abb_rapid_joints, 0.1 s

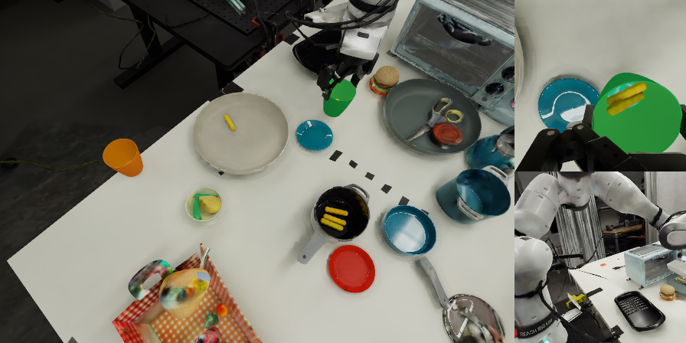R joints 32 45 -57 -118 52 135 -33, 528 -238 96, 0 -3 -100, 39 92 -3, 77. Camera 699 -755 654, -29 34 -89, 76 65 0
MoveAbsJ [32.3,44.8,-57.1,-118.4,52.1,134.8,-33.4], vmax, fine, tool0;
g_MoveTo 77.2;

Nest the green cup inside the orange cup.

MoveAbsJ [35.7,38.6,-66.6,-120.1,46.3,128.0,-28.6], vmax, fine, tool0;
g_MoveTo 36.7;
